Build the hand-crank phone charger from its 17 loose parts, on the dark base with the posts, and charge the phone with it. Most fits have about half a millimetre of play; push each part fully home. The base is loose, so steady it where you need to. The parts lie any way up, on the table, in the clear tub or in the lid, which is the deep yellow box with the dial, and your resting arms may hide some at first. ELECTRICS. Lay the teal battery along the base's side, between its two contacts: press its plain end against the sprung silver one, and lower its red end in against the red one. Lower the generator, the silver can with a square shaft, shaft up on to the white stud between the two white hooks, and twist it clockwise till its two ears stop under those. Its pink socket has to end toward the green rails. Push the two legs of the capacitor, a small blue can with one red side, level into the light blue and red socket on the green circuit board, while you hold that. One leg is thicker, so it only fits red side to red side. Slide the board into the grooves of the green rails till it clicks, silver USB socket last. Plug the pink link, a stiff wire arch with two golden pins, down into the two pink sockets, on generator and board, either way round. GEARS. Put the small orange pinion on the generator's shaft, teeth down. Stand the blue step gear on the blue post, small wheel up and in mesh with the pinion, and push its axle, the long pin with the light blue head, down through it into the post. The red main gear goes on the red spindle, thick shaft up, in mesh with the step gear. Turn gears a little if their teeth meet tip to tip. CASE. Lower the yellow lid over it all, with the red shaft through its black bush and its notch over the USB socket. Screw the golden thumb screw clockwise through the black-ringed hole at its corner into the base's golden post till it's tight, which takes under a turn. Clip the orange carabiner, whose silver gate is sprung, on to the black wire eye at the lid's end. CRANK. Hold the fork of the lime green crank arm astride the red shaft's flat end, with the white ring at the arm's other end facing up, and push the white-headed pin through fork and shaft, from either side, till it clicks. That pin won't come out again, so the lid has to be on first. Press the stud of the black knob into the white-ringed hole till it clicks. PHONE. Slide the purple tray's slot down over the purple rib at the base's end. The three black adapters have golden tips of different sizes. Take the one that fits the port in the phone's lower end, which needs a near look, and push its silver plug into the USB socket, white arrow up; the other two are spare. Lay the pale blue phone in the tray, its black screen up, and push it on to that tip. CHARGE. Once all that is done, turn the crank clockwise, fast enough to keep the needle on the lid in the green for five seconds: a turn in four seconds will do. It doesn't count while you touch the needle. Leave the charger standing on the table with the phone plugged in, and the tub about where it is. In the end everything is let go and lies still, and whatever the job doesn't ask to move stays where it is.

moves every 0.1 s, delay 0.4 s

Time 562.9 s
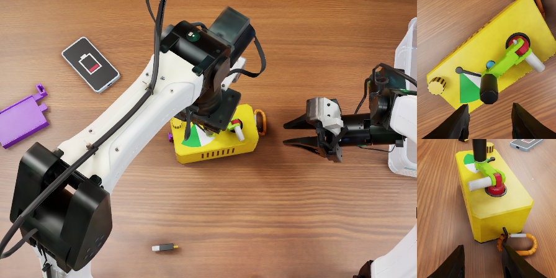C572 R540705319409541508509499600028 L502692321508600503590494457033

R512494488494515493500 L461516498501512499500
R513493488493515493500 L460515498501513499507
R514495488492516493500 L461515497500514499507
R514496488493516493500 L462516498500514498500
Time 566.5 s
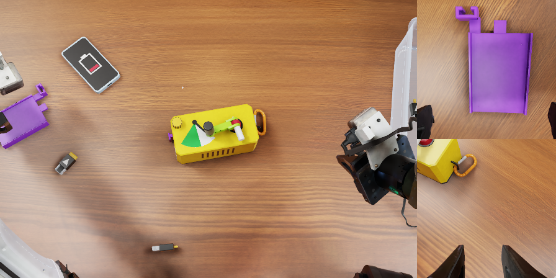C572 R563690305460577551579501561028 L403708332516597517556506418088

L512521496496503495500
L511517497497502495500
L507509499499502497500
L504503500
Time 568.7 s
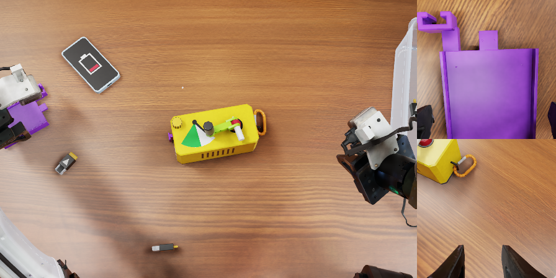C572 R563690306460576551579500561028 L408722333521597514553501415088

L501502499
hold
hold
hold
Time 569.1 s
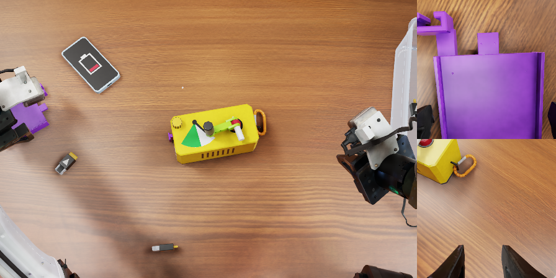C572 R563690306460576551579500561028 L409724333522597514553501415088

L500500500500498500460
L500500500500498500460
L500500500500499500460
L500500500500500500460
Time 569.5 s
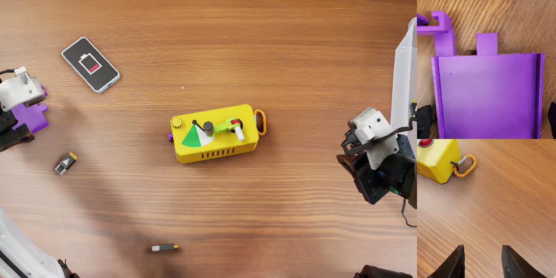C572 R563690306460576551579500561028 L409724333522597514553500415088

L500500500500500500460
hold
hold
hold
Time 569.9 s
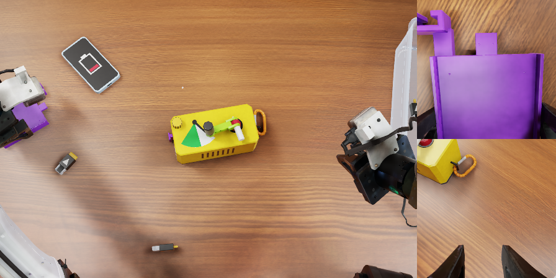C572 R563690306460576551579500561028 L409724333521597514555500416071

hold
L509486496500502500490
L519473493500504500490
L531473490501506501490
L536474491503507502490
L537479490504507502490
L524485493503504502490
L523486494503504502490
L527486494503505502490
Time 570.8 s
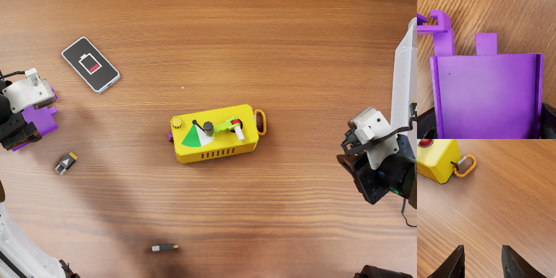C572 R563690306460576551579500561028 L417721330523597511550497414071

L535486491503507502490
L524486496504505502490
L523487495504504502490
L526487494503504502490
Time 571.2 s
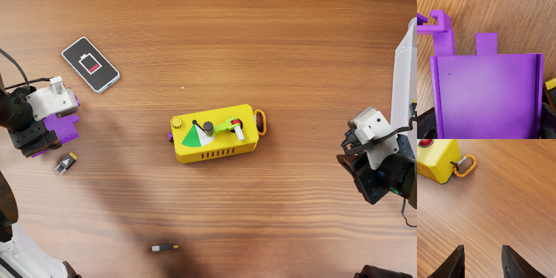C572 R563690306460576551579500561028 L428720326525597508544496410071

L535487490503506502490
L524487495503504502490
L523488494503504502490
L527489493503504502490
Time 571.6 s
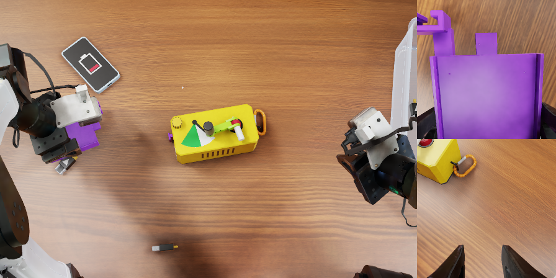C572 R563690306460576551579500561028 L439718322525597506537496407071

L534488490503506502490
L523488495504503502490
L521489496504503502490
L522490496503503502490
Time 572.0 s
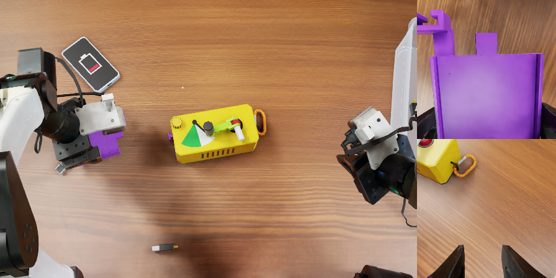C572 R563690306460576551579500561028 L450717318526597504529496405071

L525491494503504501490
L521491496503503501490
L515491498503501501490
L509495501504500501490
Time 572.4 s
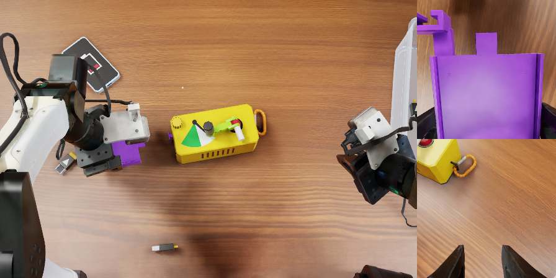C572 R563690306460576551579500561028 L461716314526597502522496403071

L504500503504499501490
L501502503503499501490
L500502503
L500503503
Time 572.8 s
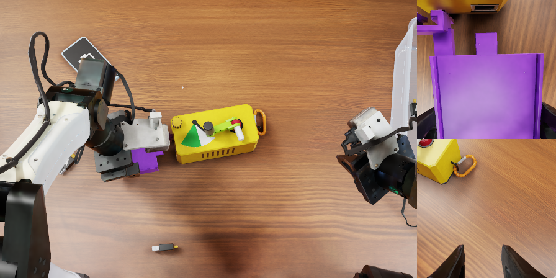C572 R563690306460576551579500561028 L469716311526596500517495402071

L501504502
L501506501
L499505501
L498503501
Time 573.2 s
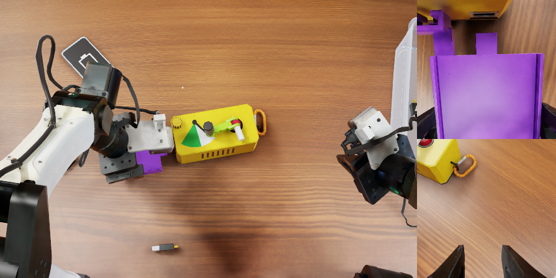C572 R563690306460576551579500561028 L470718312527596502518497402071

L498500502
L498499503
L498500503
L498499503
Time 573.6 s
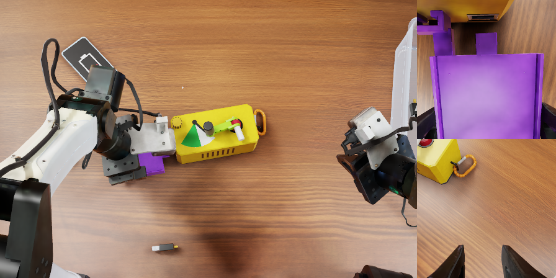C572 R563690306460576551579500561028 L471719311527596502518497402071

L498499503
L498499502
L499499502
L499499502
L500499502
L500499502
L500499502
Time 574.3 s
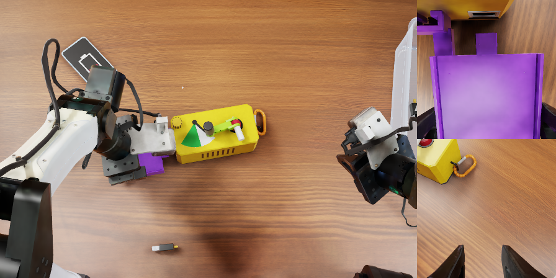C572 R563690306460576551579500561028 L470720311526597502518497402071

L500499502
L500499502
L500499502
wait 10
L500500500
L501501500
L501502499
L501502498
L500503497
L500504497
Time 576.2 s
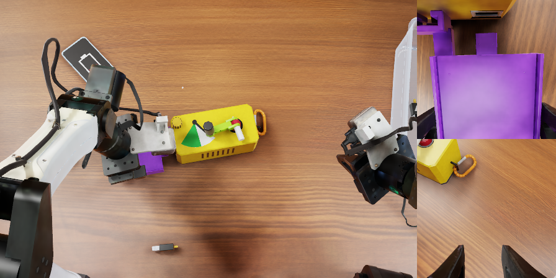C572 R563690306460576551579500561028 L470719312525597503518498402071

L500505496
L500506495
L500506495
L500506494
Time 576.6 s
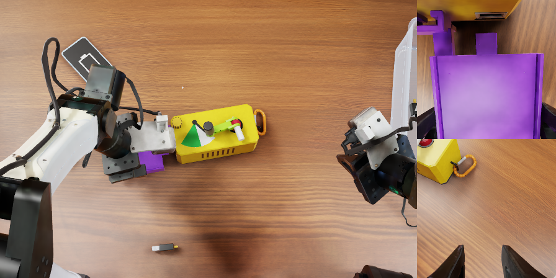C572 R563690306460576551579500561028 L470720313525597504518499402071

L500506493
L500505493
L500505493
L500505493
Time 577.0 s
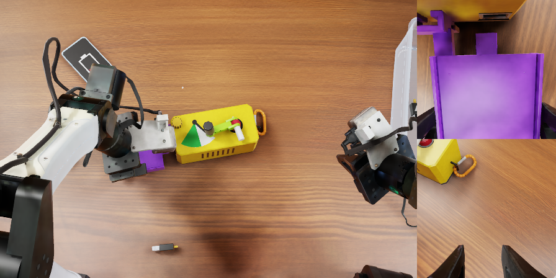C572 R563690306460576551579500561028 L471720313526597504518500402071

L500505493
L500505493
L500505493
L500505493
L500501492
L500497491
L500496492
L500495493
L501496494
L501497494
L501497494
L501497494
L501497493
L501497493
L501497495
L500498497
L500498500
L500498501
L500498501
hold
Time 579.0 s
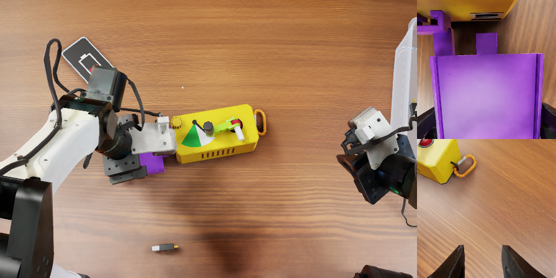C572 R563690306460576551579500561028 L471720312525597503518498402071

hold
hold
hold
L499500501
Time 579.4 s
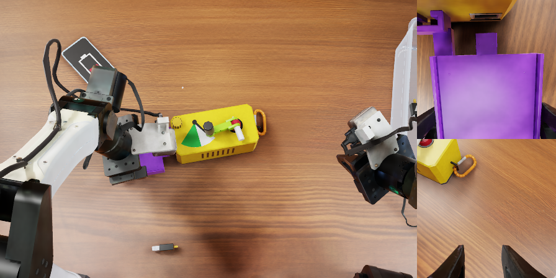C572 R563690306460576551579500561028 L471720312525597503518499402071

hold
L498500500
L498501500
hold
hold
L499501499
L499501499
hold
L500501499
L500501499
L500501499
L500501499
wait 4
L500502499
L500502500
L500503500
L500504501
L500504501
L500504501
L500504500
L499504500
L499503501
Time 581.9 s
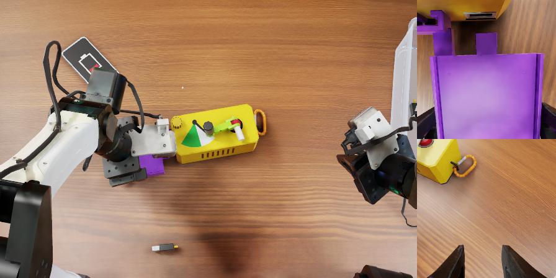C572 R563690306460576551579500561028 L471720311526597503518498402071

L499503500
L499503500
L499503500
L499503500
L499503500
L498502500
L498502501
L498501501
L498501501
L498501501
L498501501
L498501501
L498501501
L498501501
L498501501
L498501501
L498501501
L498500501
L498500501499499500490
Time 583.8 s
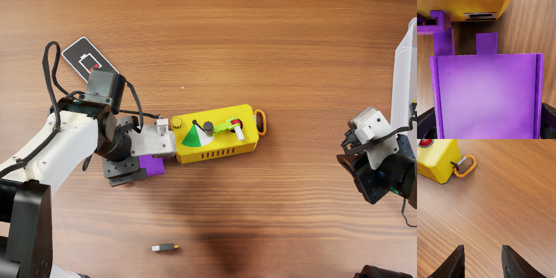C572 R563690306460576551579500561028 L471720311527596503517498402071

L498499502
L499499502
L499499502
L499499502
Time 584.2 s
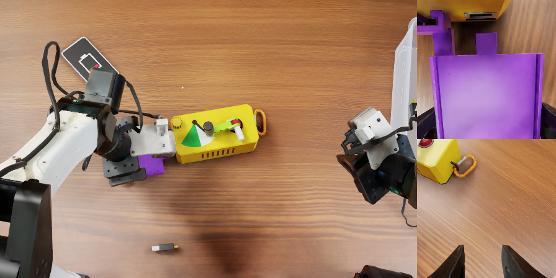C572 R563690306460576551579500561028 L471720311527596503517498401071

L499499502
L499499502
L499499502
L499499502
L499499502
L499499502
L499499502
L499498502
L499497502
L499497502
L499496502
L499496503
L499496503
L499496503
L499496503
L500496503
L500497503
L501497502
L501497502
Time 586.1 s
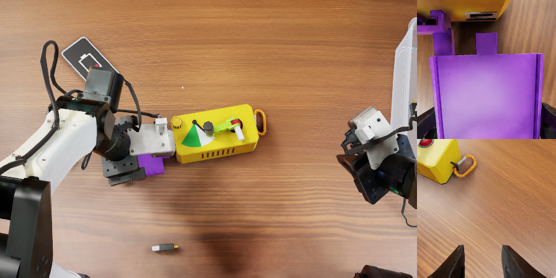C572 R563690306460576551579500561028 L471720311527596502517497401071

L501498501
L502498501
L502498501
L502498501
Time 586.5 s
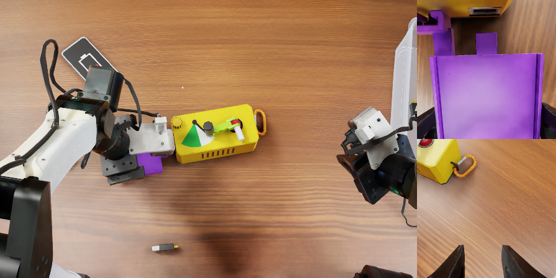C572 R563690306460576551579500561028 L470720312526597502518498402071

L502498501
L502498501
L502498501
L502498501
L502498500
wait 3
L502500499
L504500499
L503500498
L502501497
L502501497
L502501497
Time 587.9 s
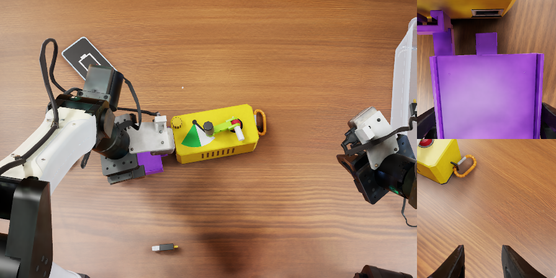C572 R563690306460576551579500561028 L470720312526596503518498402071

L502502496
L502502497
L502502496
L501502497
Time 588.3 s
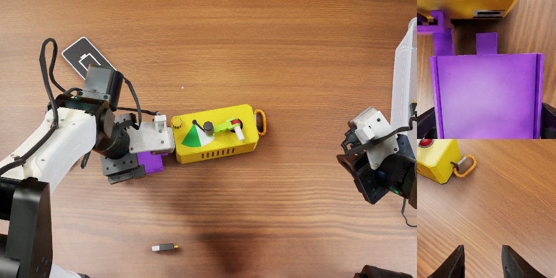C572 R563690306460576551579500561028 L470719312526596503519498402071

L500502497
L500502497
L500502498
hold
hold
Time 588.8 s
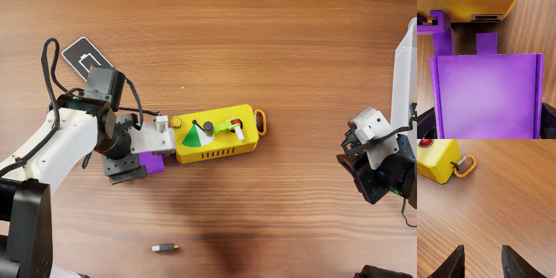C572 R563690306460576551579500561028 L471719312526596503519498402071

hold
L499501501
L498501502
L498501502
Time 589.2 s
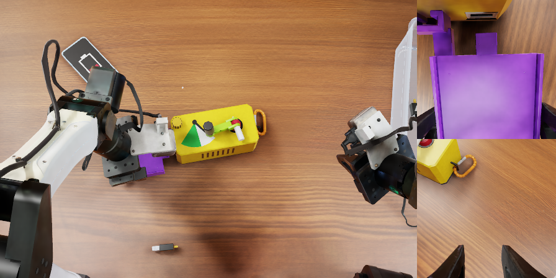C572 R563690306460576551579500561028 L471720311526596502519497402071

L498501503
L498501503
L498501503
L498501503
L498501503
L499501503
L499501502
L500501502
L500501502
L500500502
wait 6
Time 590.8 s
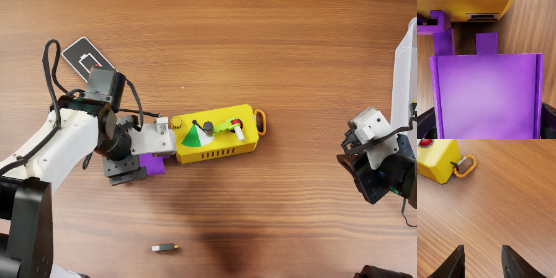C572 R563690306460576551579500561028 L471720311527596502518497402071

hold
L499499501
L499500501
hold
L498500500
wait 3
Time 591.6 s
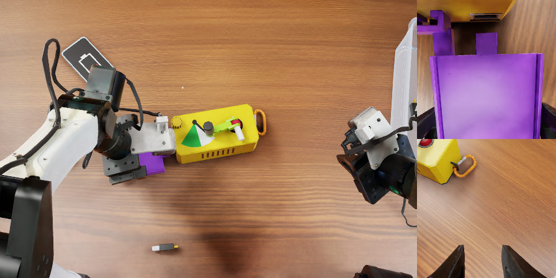C572 R563690306460576551579500561028 L471720312527596502518497402071

hold
L500501498
L501501497499501502490
L501501497
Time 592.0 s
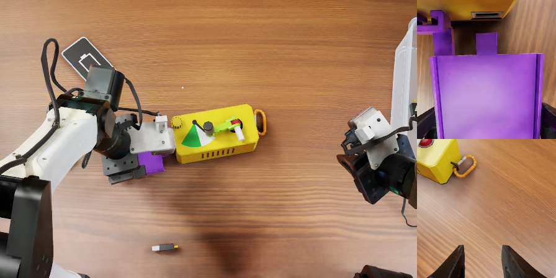C572 R563690306460576551579500561028 L470720312526596502518497402071

L500502497
L499502498
L499502497
L499502496
L499502495498500502490
L499503494
L499503495
L500503494
L499503493
L499503494
L499503495
L499503497
L499502498499499502490
L498502499
L497502499
L497502500500499502490
L497502500
L498502497
L498503495498499502490
L499503494498500502490
L500503494
L500503494
L499503494
L499503494
L499503494
L499503494
L499503494
L498503495
L498503495
L498502496
L498502496
L498502497
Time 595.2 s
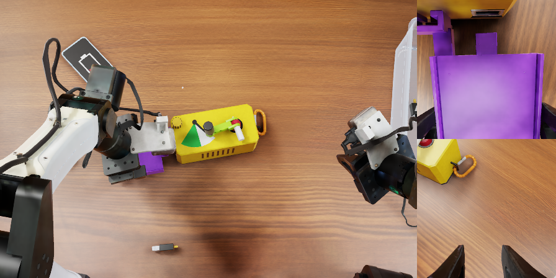C572 R563690306460576551579500561028 L470720312525597502518498402071

L498501498
L499501497
L499501498
L499501498
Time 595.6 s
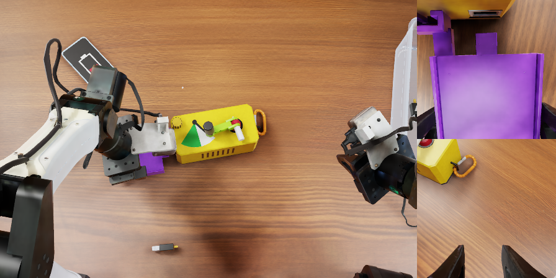C572 R563690306460576551579500561028 L471720312525597502518497402071

L499501498
L499501498
L499501499
hold
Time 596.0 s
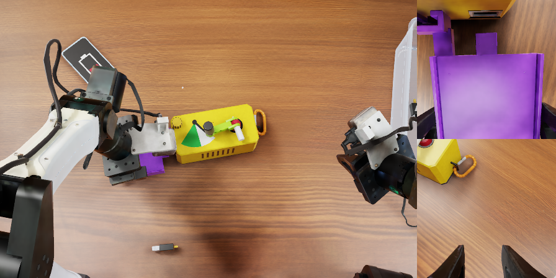C572 R563690306460576551579500561028 L471720312525597502519497402071

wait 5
L499502501500500500490
L499503504502500499490
L500506503
L500508502
L500509502
L501510502
L501508502
L500505502
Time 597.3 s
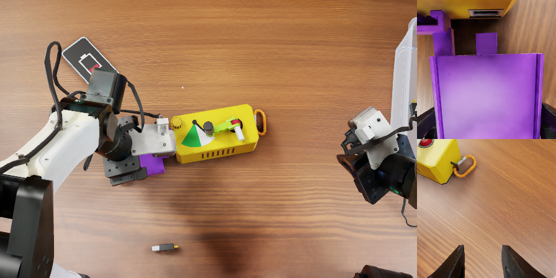C572 R563690306460576551579500561028 L471721312526597503519499402071

L500503502
L500503502
L501503502
L501503502
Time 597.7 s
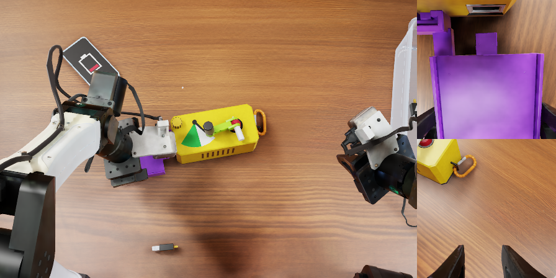C572 R563690306460576551579500561028 L471723312526597504519499402071

L500502502
L500500502
L501500502
hold
hold
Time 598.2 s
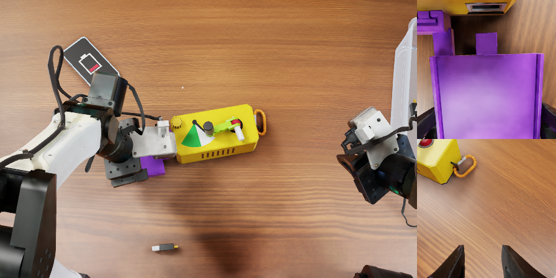C572 R563690306460576551579500561028 L471724312526597503519499402071

L500500501499500500514
L500500501499500500511
L500500502500501500509
L501499503
L501499503
L501499503
